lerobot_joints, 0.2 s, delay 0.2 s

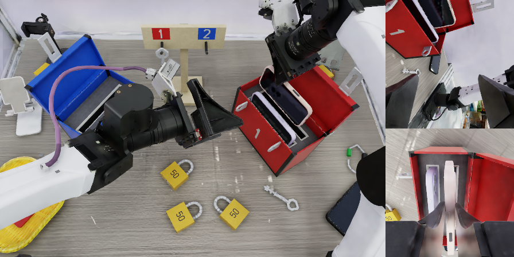R joints 10 115 119 -73 -8 -19, 420 -218 206, 33 21 -92, 52 -86 -1, 12. L joints -43 88 53 22 20 -64, 277 -72 235, 43 -88 -21, -24 -34 91, 87. Camera 5 0 720, 48 -2 -88, -1 -100 2
{"right_j1.pos": 9.9, "right_j2.pos": 114.7, "right_j3.pos": 118.7, "right_j4.pos": -72.6, "right_j5.pos": -8.0, "right_j6.pos": -19.4, "right_grip.pos": 14, "left_j1.pos": -42.6, "left_j2.pos": 88.0, "left_j3.pos": 53.2, "left_j4.pos": 21.9, "left_j5.pos": 20.3, "left_j6.pos": -63.9, "left_grip.pos": 100}

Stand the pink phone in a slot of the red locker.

{"right_j1.pos": 9.5, "right_j2.pos": 113.9, "right_j3.pos": 116.7, "right_j4.pos": -74.3, "right_j5.pos": -6.7, "right_j6.pos": -20.1, "right_grip.pos": 0, "left_j1.pos": -42.6, "left_j2.pos": 88.0, "left_j3.pos": 53.2, "left_j4.pos": 21.9, "left_j5.pos": 20.3, "left_j6.pos": -63.9, "left_grip.pos": 100}
